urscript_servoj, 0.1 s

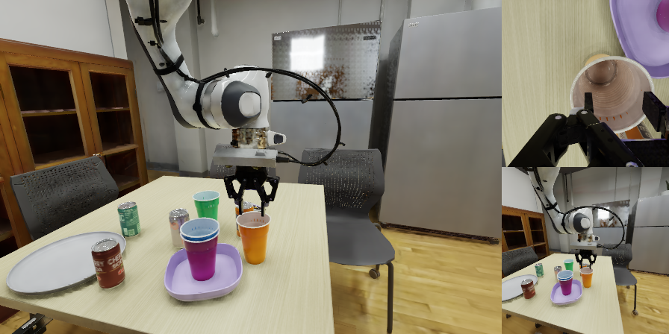R joints -13 28 -6 -117 3 145 -23, 564 -184 143, -1 0 -100, -1 100 0, 53. Camera 1 -323 420, 94 23 -26, 23 -97 -3
servoj([-0.2189, 0.4847, -0.0984, -2.0502, 0.0601, 2.5246, -0.3962])
rq_move(101)

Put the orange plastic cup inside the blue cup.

servoj([-0.2192, 0.5391, -0.0959, -2.0416, 0.0688, 2.5771, -0.3938])
rq_move(100)
